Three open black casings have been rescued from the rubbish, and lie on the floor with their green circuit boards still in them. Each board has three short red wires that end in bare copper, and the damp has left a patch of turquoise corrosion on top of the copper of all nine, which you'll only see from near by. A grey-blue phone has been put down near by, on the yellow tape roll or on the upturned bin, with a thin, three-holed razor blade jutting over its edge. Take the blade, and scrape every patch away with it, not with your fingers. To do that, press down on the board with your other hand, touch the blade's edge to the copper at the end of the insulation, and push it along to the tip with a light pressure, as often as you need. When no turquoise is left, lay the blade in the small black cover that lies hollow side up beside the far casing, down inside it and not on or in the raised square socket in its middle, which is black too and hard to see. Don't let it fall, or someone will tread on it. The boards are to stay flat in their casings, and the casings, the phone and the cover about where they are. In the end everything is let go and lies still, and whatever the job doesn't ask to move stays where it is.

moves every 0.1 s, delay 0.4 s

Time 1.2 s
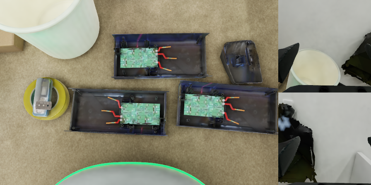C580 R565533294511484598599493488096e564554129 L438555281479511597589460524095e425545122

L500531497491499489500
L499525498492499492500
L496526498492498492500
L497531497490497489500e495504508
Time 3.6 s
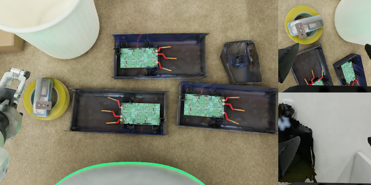C580 R565533294511484598599493488096e564554129 L436625272488589545529460587095e425559150

L500526497490494493500
L496525498491494495500e492502522
L498514501495496497500e486498515
L496511499496498498500
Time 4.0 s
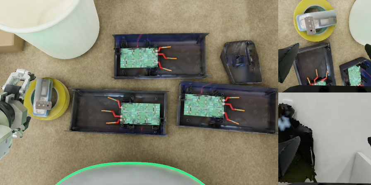C580 R565533294511484598599493488096e564554129 L436636270493595530518471594095e424561157

L500512499495497497500
L499513498495497498500
L499510501497498498500e490498511
L499508500497498498500e487496510
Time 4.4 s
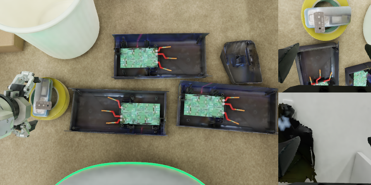C580 R565533294511484598599493488096e564554129 L435643270496597522511478597095e423562163

L497507500497498499500
L500507500497498498500
L500508499497498498500
L500506500e492497508
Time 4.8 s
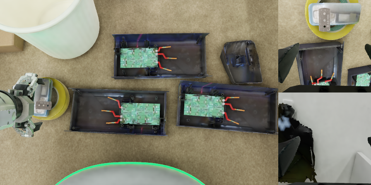C580 R565533294511484598599493488096e564554129 L435646269498599517507483598095e422562167

L500503500e491497505
L498501501
hold
hold
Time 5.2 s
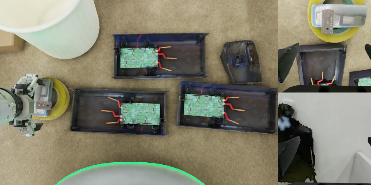C580 R565533294511484598599493488096e564554129 L435649269501599514504486599095e420561169

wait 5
L500505500498500500460
L499511500496500500460
L498514500495500500460
L499515499496500500473
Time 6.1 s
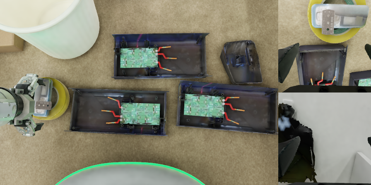C580 R565533294511484598599493488096e564554129 L435649269500599514504486599095e419561170

L500509499498500500485e494497509
L501508499498500499494e492497507
L498508501
L498509501
